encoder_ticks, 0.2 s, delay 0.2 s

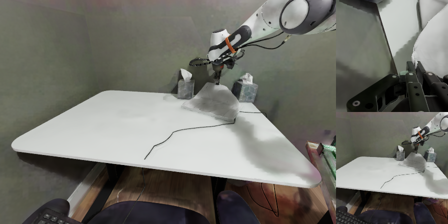R joints -38 59 -6 -59 -16 131 -35, 586 -604 131, -3 -39 -92, -6 92 -39, 9. Camera 351 456 390, 47 -77 -43, -85 -52 1
1617,2718,1974,1378,1866,3544,1651,9

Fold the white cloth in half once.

1602,2794,1969,1427,1869,3601,1665,0
